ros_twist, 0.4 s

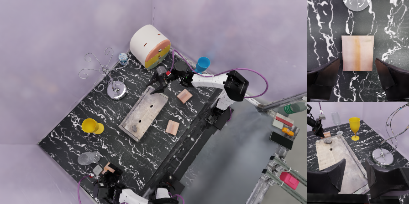R 410 -83 240, 42 91 0, 91 -42 -1, 49. L 304 437 36, 63 -1 -78, -1 -100 0, 88. Camera 207 161 1056, 16 -23 -96, -79 -62 1

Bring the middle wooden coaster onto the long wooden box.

right_twist: {linear: {x: 0.000, y: 0.000, z: 0.000}, angular: {x: 0.00, y: 0.00, z: 0.00}}
right_gripper: {position: 0.050}
left_twist: {linear: {x: -0.020, y: -0.002, z: 0.074}, angular: {x: -0.01, y: 0.00, z: -0.06}}
left_gripper: {position: 0.088}
